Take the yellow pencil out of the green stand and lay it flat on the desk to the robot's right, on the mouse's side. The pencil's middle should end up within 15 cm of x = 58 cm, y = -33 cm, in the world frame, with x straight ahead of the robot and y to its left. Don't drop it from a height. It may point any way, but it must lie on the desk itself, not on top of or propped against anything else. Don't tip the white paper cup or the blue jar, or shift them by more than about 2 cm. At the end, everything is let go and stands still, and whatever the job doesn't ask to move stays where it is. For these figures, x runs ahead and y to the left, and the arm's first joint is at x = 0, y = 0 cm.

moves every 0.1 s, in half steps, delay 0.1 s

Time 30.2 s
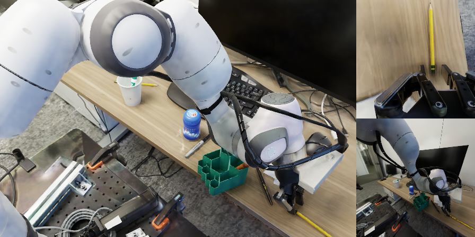C546 R579699355528592472429500430040e475564358

R497366492498500500540
R493350491498500502536
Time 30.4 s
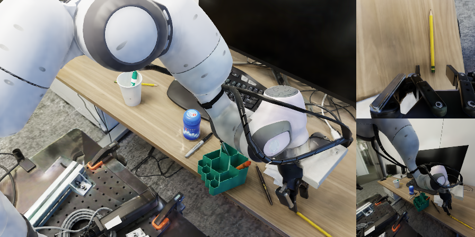C546 R580692355528592473429501430056e473560356

R487388493498500502527
R482434496498498502519
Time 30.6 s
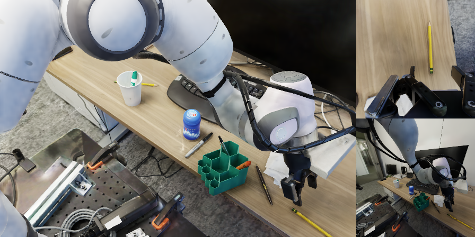C546 R581681355528592473428501430074e471553354

R482476496496498502510
R486500495
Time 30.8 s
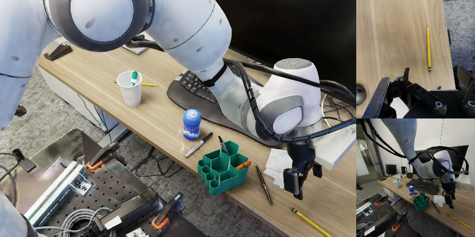C546 R580675355527592474428502431087e469549352

R490506497
R496504498
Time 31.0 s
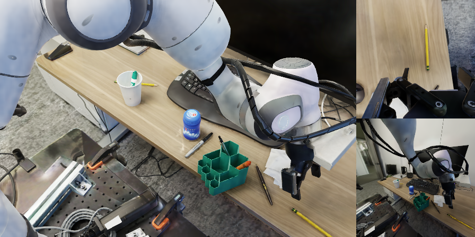C546 R579675354527593473428501431088e468548352

hold
R504500500
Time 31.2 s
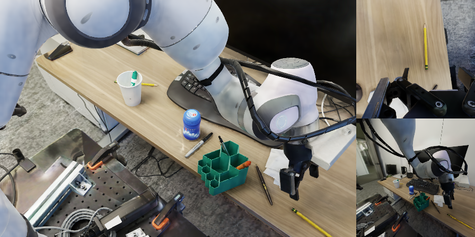C546 R578675354527592473428500430088e468548352

R506502497
R506504497
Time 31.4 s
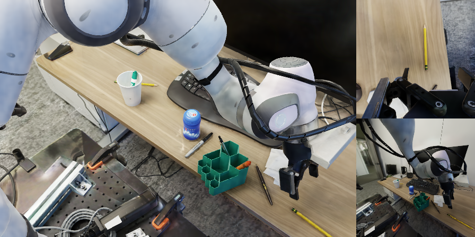C546 R578675354527592472429499430088e467548353

R506504499
R506502501
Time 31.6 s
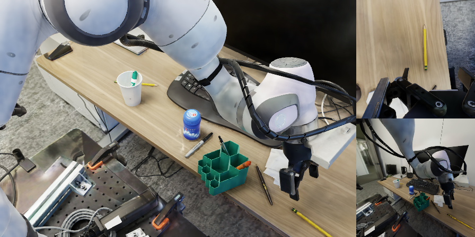C546 R578675354527592471429499430088e467548353

R504500504
R507500505
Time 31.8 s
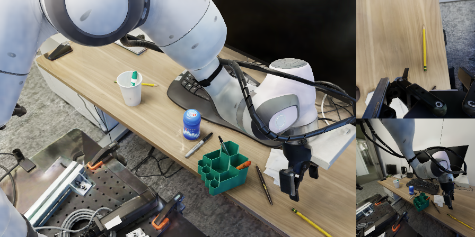C546 R578676354527592471429499430088e468548353

R507500505
R504500504
R502502504
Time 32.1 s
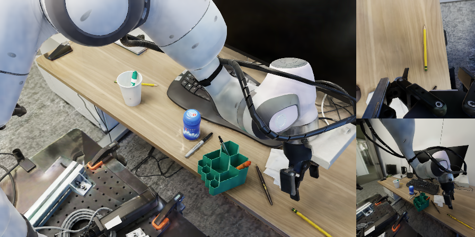C546 R579675354527592471429499430088e468548354

R502502502
hold
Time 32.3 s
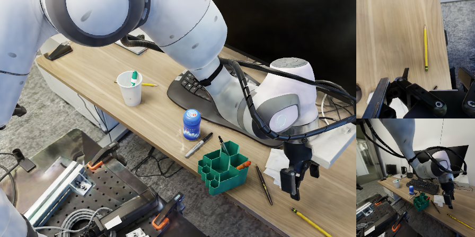C546 R579675354527592471429499430088e468548354

hold
hold
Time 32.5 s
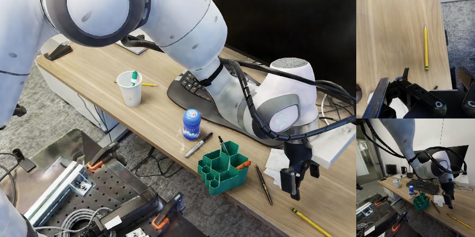C546 R579676354527592471429499430088e468549354

hold
hold
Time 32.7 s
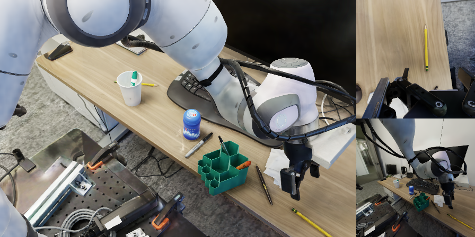C546 R579676354527592471429499430088e468549354

hold
hold
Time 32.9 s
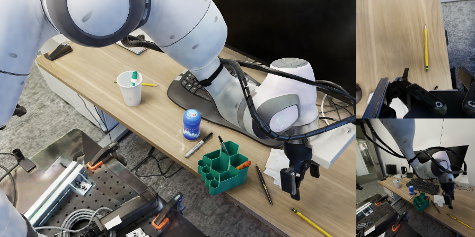C546 R579676354527592471429499430088e468549354

hold
hold
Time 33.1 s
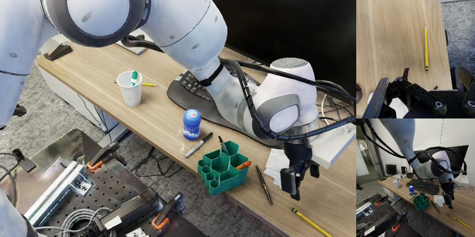C546 R579676354527592471429499430088e468549354

hold
hold
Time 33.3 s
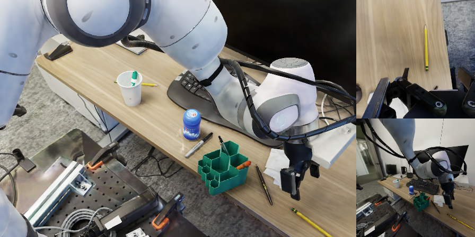C546 R579676354527592471429499430088e468549354

hold
hold
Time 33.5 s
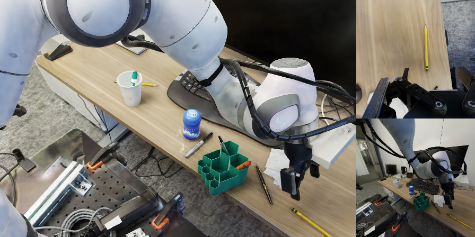C546 R579676354527592471429499430088e468549354

done
